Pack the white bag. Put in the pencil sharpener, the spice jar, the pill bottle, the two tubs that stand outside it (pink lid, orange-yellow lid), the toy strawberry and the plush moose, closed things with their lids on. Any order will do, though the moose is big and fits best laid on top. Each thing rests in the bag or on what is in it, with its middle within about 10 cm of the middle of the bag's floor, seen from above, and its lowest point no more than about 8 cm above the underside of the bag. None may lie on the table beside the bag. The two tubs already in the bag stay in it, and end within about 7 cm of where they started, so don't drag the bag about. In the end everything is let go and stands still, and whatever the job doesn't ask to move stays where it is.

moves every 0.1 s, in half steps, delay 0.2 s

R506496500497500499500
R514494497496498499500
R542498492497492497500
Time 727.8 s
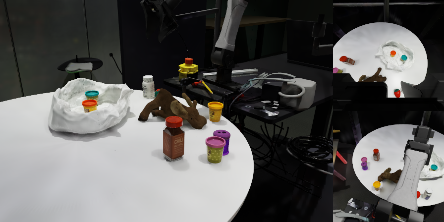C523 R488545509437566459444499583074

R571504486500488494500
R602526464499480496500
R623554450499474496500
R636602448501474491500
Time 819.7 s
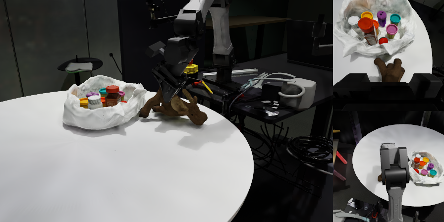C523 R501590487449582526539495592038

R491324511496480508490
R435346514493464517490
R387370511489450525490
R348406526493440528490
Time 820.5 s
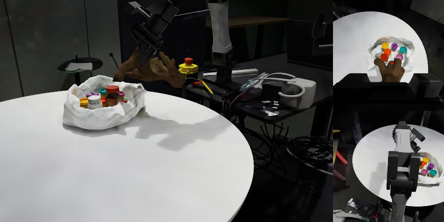C523 R474563492437577504508501600038

R345462516498414524490
R352470512497420522490
R356464506493426523490
R391476495491440524490
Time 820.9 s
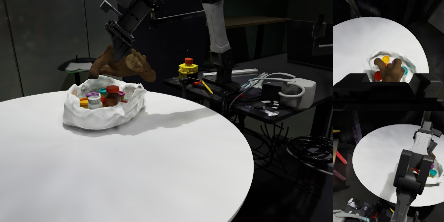C523 R451563502436575484476500597038

R419490485491454522490
R455516479493470517490
R473536475492480513490
R489548480494488508490
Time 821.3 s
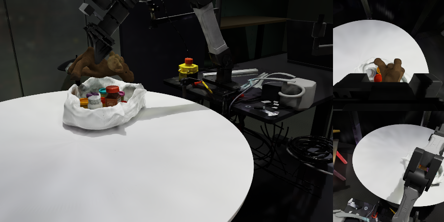C523 R436566505437571469457500590038

R500556487497492503490
R501538489498494501490
R499520492498494501490
R497502491497494503490
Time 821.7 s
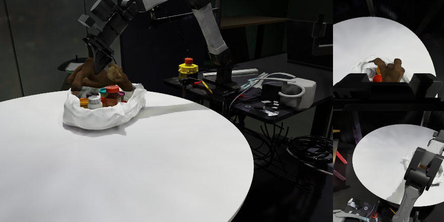C523 R437576504439572467454501589038

R497496491497494503490
R499496490497494503490
R499496490497496503490
R499496490497496503490
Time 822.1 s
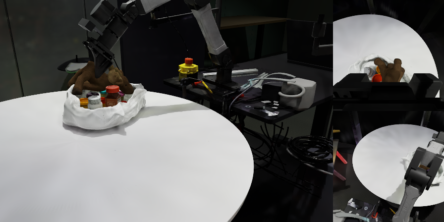C523 R437576504439572467453501588038

R497496492497496503490
R498496494
R500498494
R501498496
hold
R498496501
